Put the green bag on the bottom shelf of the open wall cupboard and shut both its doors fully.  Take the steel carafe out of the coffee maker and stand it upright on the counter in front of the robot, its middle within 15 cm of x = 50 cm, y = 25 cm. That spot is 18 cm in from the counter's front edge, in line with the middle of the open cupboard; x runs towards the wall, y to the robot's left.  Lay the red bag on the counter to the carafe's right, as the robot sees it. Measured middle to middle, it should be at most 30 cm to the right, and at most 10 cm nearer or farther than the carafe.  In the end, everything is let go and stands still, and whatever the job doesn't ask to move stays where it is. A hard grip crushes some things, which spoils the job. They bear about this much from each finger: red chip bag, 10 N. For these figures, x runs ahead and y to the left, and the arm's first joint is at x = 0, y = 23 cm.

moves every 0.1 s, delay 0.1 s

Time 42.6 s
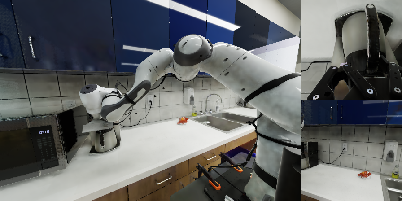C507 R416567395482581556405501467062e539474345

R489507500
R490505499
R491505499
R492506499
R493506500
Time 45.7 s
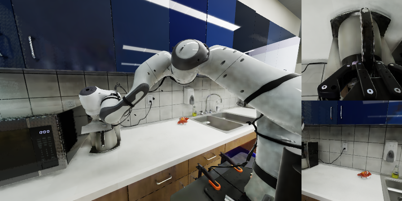C507 R414569395481581555406500467021e538477345

R499489499
R499489499
R499489499
R499489499
R499489499
R498490499
R498491499
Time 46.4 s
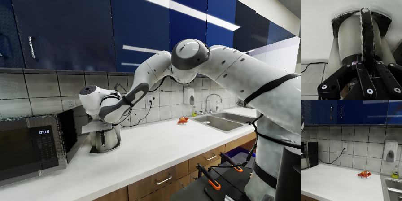C507 R414569395481582555406501467021e538476345

R498491499
R499489496
R501487494
R506490486
R509493479
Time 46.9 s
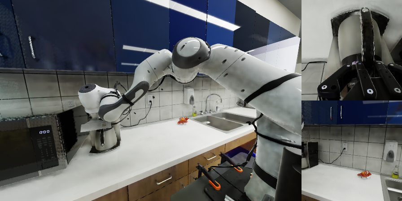C507 R414566394481581555406501466021e538475344

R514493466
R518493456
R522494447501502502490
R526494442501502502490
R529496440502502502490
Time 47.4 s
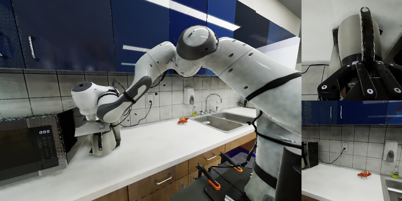C507 R417566380480582554407501464021e541468340

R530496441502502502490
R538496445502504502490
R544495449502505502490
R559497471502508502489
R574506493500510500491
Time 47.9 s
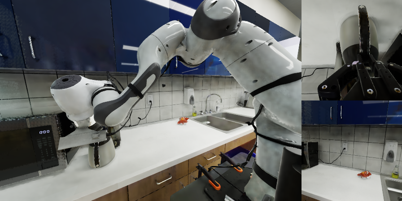C507 R426562358480581555406500465016e547458331

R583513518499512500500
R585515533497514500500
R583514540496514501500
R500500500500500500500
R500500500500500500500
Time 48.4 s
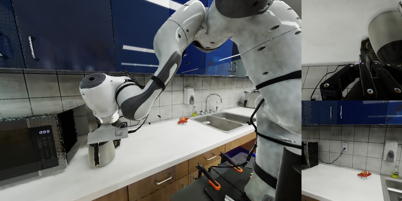C507 R452560367489578561402503479011e559447327

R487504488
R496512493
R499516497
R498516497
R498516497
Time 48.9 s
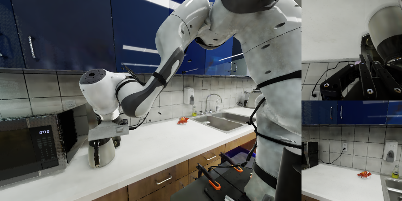C507 R451556367488577563403503478011e561445325

R498516497497500499500
R488515489497500499540
R479512481497500500540
R465508473498499501540
R455505467499498502540
R448507467500496502531
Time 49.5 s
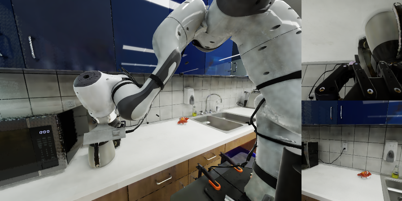C507 R447558362487578561403503476036e558448326

R445511469501494503522
R448514477502493504513
R452516483502492504500
R465513492502495504500
R476509497501497503500
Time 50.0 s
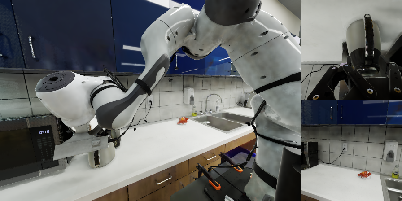C507 R432561352480577561406502467063e549453326

R484506500
R488503501
R490502501
R490502500
R492503499
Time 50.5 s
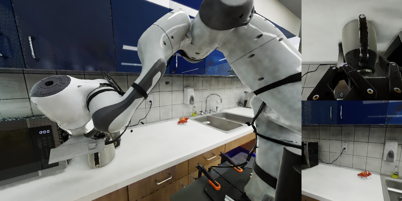C507 R428562352479576561406501466063e546456327

R494503499
R496502499
R498501499
hold
hold
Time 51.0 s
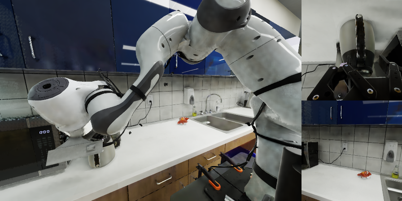C507 R427563352477576561406500466063e545457327

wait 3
R500504506499500499500
R499509511497500499500
R498514516496500498500
R496518518495499498500
R495521518496499497500
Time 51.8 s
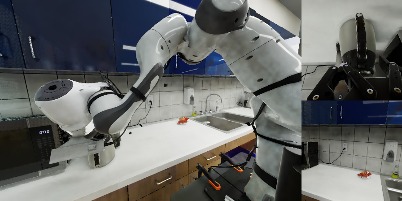C507 R426564354477576560406499466063e545458328

R494522517496498497500
R494521515497498498500
R493520513498498498500
R493518512
R493516511
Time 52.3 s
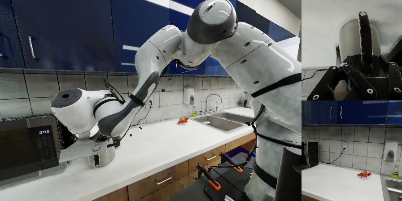C507 R425571360478578558406499466062e542462331

R494514510
R494513510
R495509508
R496506505
R497503503
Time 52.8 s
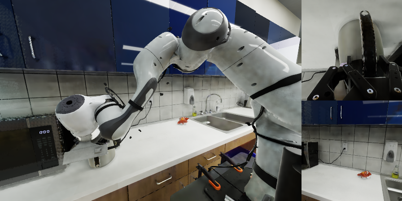C507 R424576363478579558406499466062e540465333

R498502502
R499501502
R499501502
R499501502
R499501502
R499501502
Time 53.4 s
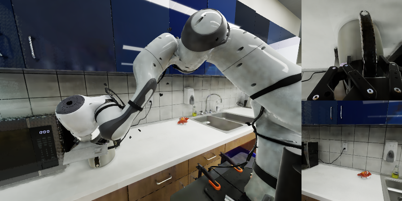C507 R423576363478579558406499465062e540465333

R500502501
R500502501
hold
hold
hold
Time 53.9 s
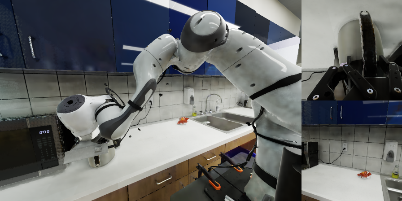C507 R423576364478579557406500465063e540466333

R501502499
R501502499
R501498501
R501494502
R501490504501500500500
R501486505
R501487505
R501487504
R501487502
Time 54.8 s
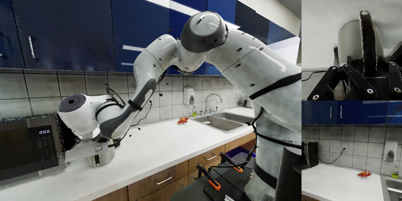C507 R423576365478579557407500464063e540466334

R501488501
R501488501
R501488501
R502490501
R503493500
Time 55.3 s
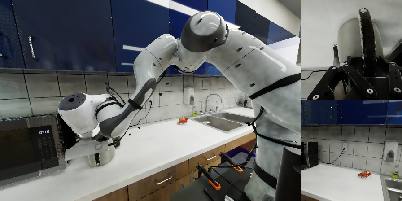C507 R422574365477579557407499464063e540465334

R504497499
R505502497
R505504497
R505504498
R504503498
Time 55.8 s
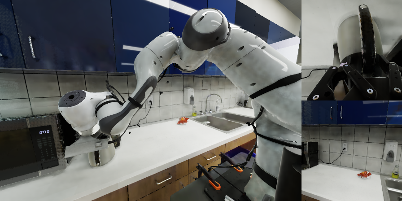C507 R422572365477579558407499464063e541464334

R502501499
hold
hold
hold
hold
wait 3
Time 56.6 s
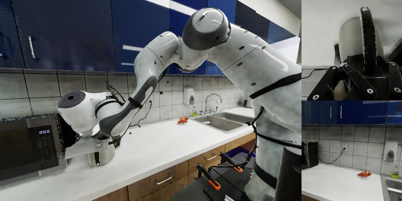C507 R423573365478579558407500464063e541464333

hold
R500500501500500500460
R500500501500500500460
R500500501500500500460
R500501501500500500461
R501502503501500500470
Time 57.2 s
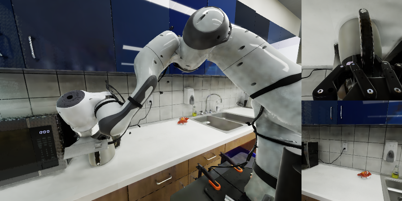C507 R423572364478579558407500464036e541464333

R501502504501500500480
R500502503501500500489
R500502503500500500490
R500502503500500500490
R500502503500500500490
R500502503
R500502502
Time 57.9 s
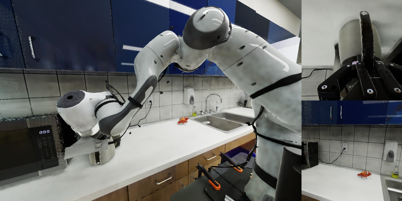C507 R423572365478578558407500464020e541464333

R499502501
hold
R499496500499499500490
R499490500497499499490
R500485497496499499490
R501480495495499498490
R500481494496498498490
R499482493497498499490
R497483493498497500490
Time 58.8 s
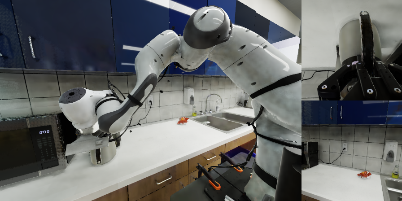C507 R424572365480581556406501466020e542463333

R497483493499497500490
R497483493499497500490
R497483493499497500490
R497484494
R497485497
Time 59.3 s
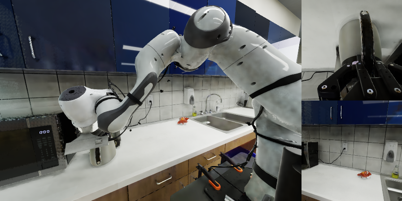C507 R424571364480582554406501465020e542463334

R498487500
R500491502
R501495503
R501499502
R501501502
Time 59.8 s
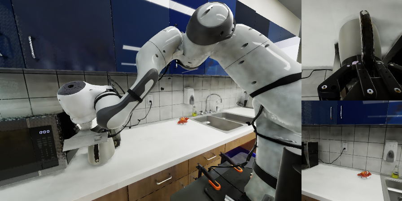C507 R423567363479581554407500463020e543461333

R500502501
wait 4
R503498490
R508496478
R521493468500502500490
R533490461500504501490
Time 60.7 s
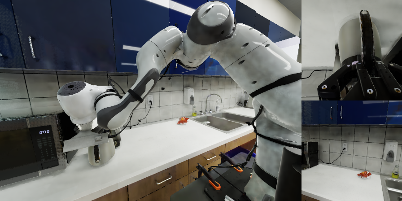C507 R424567361479582554407500463020e544460333

R551488478501507501490
R565488499501510501490
R574489523501513500490
R579490538501514500490
R578491545500514501490
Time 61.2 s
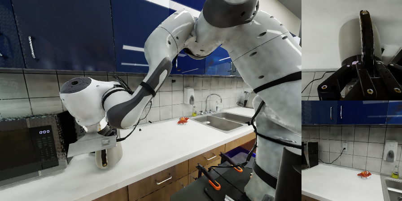C507 R441566357485582556404502471020e553452328

R576492544500513503490
R573493540499512503490
R572492537499512504490
R570492535499512504490
R569491535499512504490
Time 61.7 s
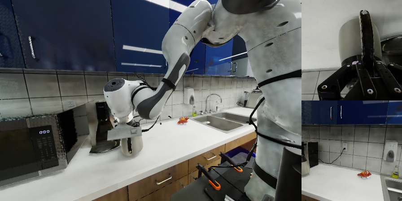C507 R468565376495581558401504487020e566443326

R569491534499512504490
R568491534499512504490
R568492533499511504490
R567492532499511504490
R567492530500510504490
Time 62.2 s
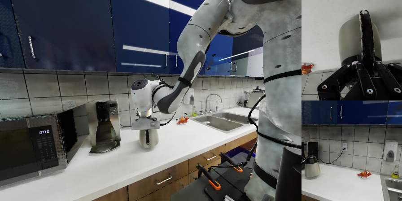C507 R495564391504581558400504502020e578438322

R567492530500509504490
R567492529500508503490
R567492530501506503490
R567492531501505503490
R567492531502505503490
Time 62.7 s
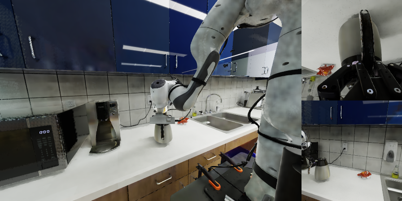C507 R522564403512582556402503517020e587435317

R561493528501504502490
R555493525501504502490
R535501518501501502490
R519510512502500503490
R504513507502498503490
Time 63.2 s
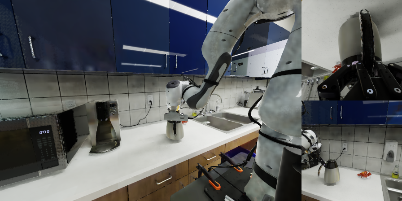C507 R546565412517581555403503525020e593434315

R495515504501499503490
R491515503500499503490
R490513504500499504490
R489512506500499504490
R489511507500499504490
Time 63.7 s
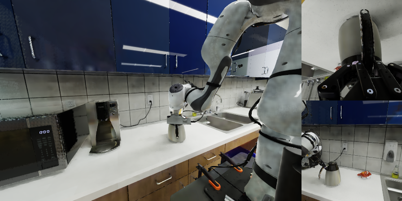C507 R549570411517581556403504525020e592435318

R489507508500499503490
R489504509501499503490
R489503509501499503490
R490503508500499503490
R490502508500499503490
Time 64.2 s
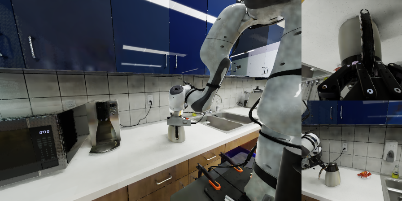C507 R549572411517581556403503524020e591435320

R490502508500499503490
R491502507
R493502505
R496502502
R498502500
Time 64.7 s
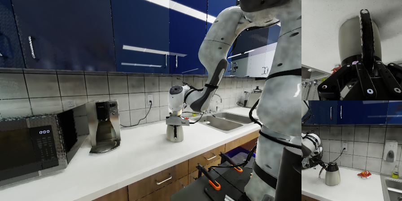C507 R546572414514581557403501524020e591435322

R500502498
R501502497
R501501497
R501502497
R501501497499501500530
R501501497499501500530
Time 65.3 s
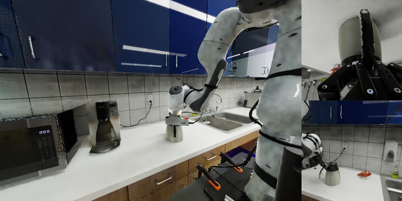C507 R546572414514581557403500523021e590436322

R501502497499501500529
R503503495499501500520
R504504495499501500511
R504504495
R503503495
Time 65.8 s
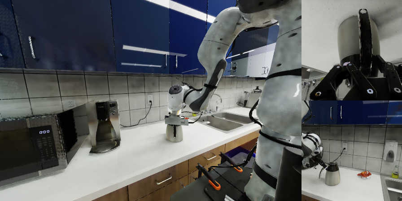C507 R545571415514581557403500524051e590436322

R503502496
R502501498
hold
hold
hold
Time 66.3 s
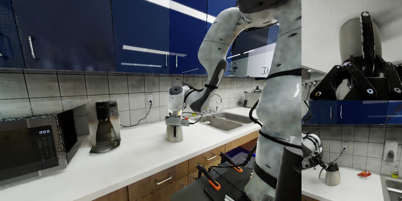C507 R546572414514581557403500524051e591435321

hold
R497487491
R495476483
R492456470
R491440460501498498500
R508437473502498497500
R526440489503499497500
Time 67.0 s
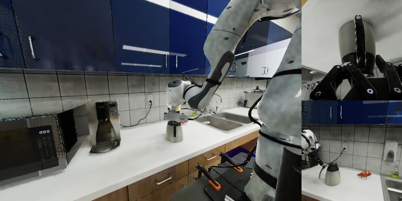C507 R543562407513583555404498526051e595434311

R547463517502501497500
R558484539500502497500
R563501554499503497500
R560509563498502497500
R556513569498502498500
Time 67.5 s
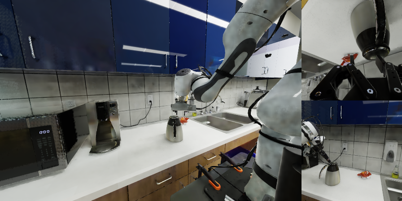C507 R560550414517581556405498531051e604435299

R553515573498501498500
R549519578497501499500
R546523581495501499500
R540529585492501501537
R534535588490501502537
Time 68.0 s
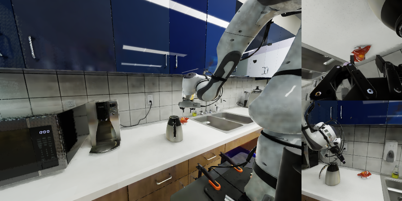C507 R581552437520582553407498538052e600435315

R525542591487501504534
R520547593485501505525
R515551594483501506516
R512553594482501507507
R510554593481501507500
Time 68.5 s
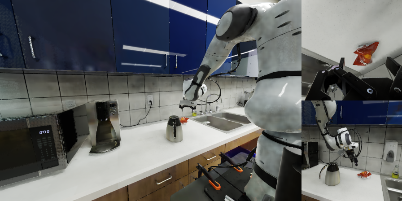C507 R593562464514591538410495544088e596443343

R509554593480501508500
R509553591481501508500
R508551587482501508500
R504542568486500506500
R502535560489499505500
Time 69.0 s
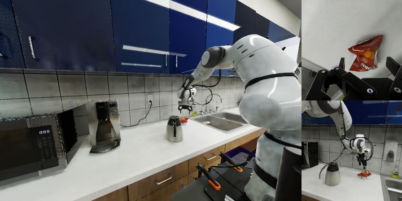C507 R598577491506598517413497550088e599463370

R500529553491499505500
R498523538493499504500
R498519526495498502500
R497517515497498501500
R496514508497497500500
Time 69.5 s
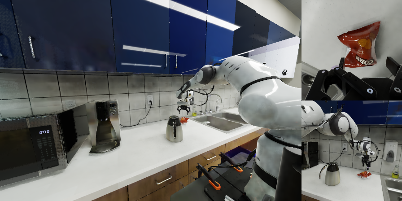C507 R600582505501600509415496552088e601483383

R496511503497497500500
R496510501497497500500
R497508502
R498505503
R499501503
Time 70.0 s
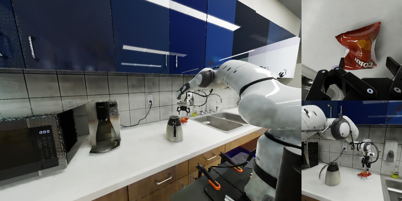C507 R599585505500600507414497550088e601488385

R499498502
R499497500
R499498499
R500499498
R501499498
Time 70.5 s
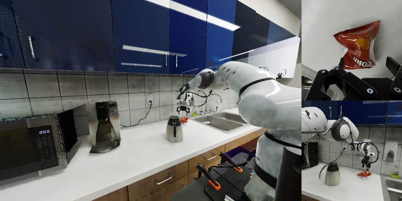C507 R599586507500600507413497549088e601489385

R502499498
R502499498
R502499498
R502499498
R501499498
R500499498
R500499498
R500499498
R500499498
R500499498
R500499498
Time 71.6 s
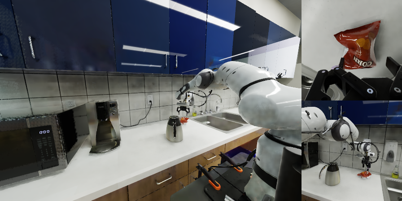C507 R599586506501600507413497550088e600489385

hold
hold
hold
hold
hold
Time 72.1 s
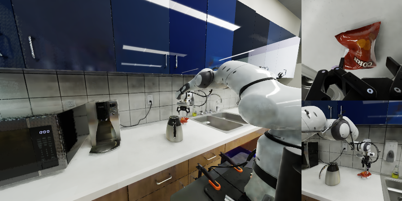C507 R599585506501600507413497550088e600489385

hold
R500509502
R501517502
R501525502500499500500
R501531504
R501534507
R501536508502498500500
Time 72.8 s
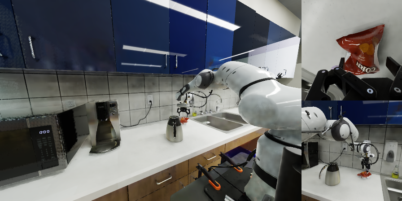C507 R599590504501600505413498550088e601490386

R502535509502497500500
R502534510502497500500
R501524511502497500500
R501516512502498500500
R500508502502500500500
